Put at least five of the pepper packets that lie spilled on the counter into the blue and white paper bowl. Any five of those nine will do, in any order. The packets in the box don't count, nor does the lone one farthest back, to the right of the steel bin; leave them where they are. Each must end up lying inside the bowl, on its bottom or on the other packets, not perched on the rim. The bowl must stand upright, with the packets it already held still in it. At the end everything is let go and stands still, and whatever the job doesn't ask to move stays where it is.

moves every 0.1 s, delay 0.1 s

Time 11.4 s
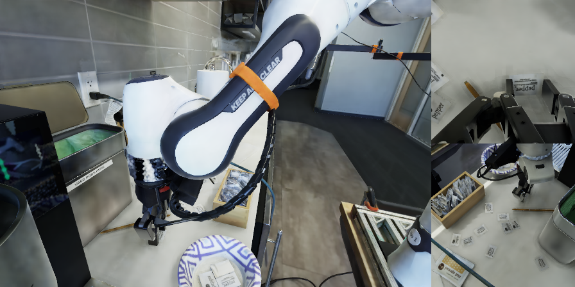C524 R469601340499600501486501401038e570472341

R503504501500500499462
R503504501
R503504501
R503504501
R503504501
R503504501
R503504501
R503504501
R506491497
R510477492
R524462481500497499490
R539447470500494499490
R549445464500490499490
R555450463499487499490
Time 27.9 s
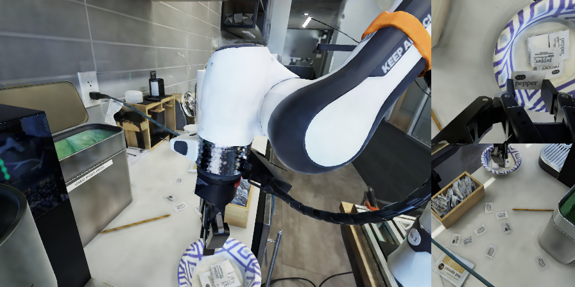C524 R498587324491600497518498402036e599454332

R502503484502514501490
R498500487501509501490
R496501487501505502490
R493501489500503502490
R493503490
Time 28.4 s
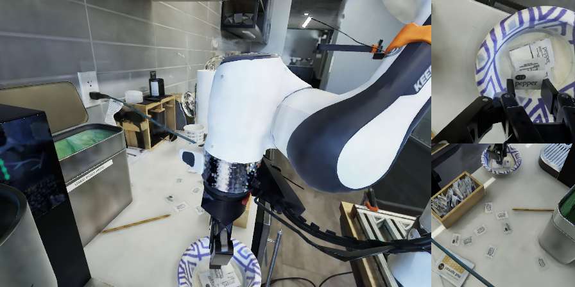C524 R502590320493600500505500400036e599454331

R493504490
R491504490
R490505490
R490505490
R489505490
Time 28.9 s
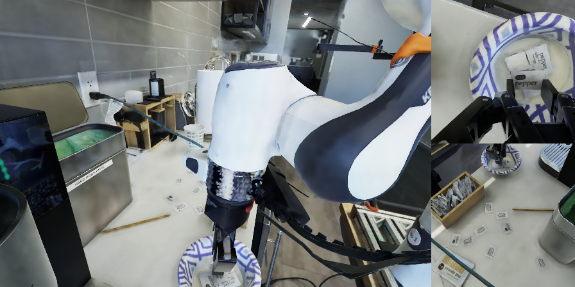C524 R503592319493600500503501400036e598454331

R489503491500500502514
R488500492500500502512
R488498493499499502512
R488497494499499502507
R487497494
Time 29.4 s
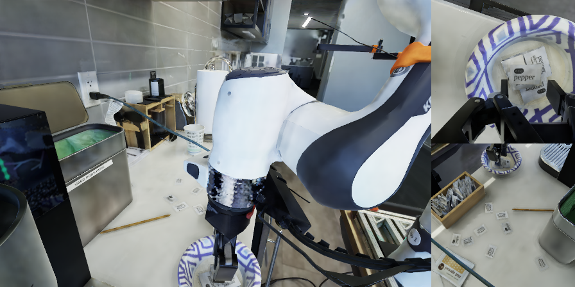C524 R504594318493600501503501400049e597455331

R488497494
R489498494
R491499495
R493500497
R496500499
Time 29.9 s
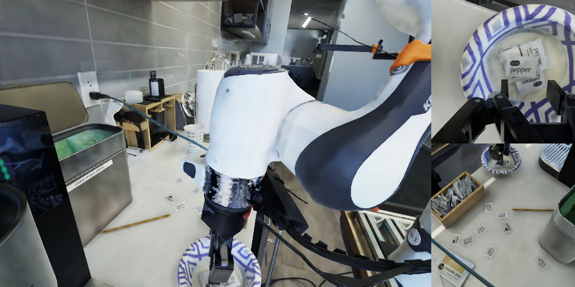C524 R501593316491600500503500400049e597455331

hold
hold
hold
R501500502
R501499502
R501499502
R501499502
R501499502
R502500502
R501499502
R502499501
R502500501
R502500501
R502500501
R502500501
R502499501
R502499501
R502500501
R502499501
R501499501
R501499501
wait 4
R499486507500501500500
R496473513500502500500
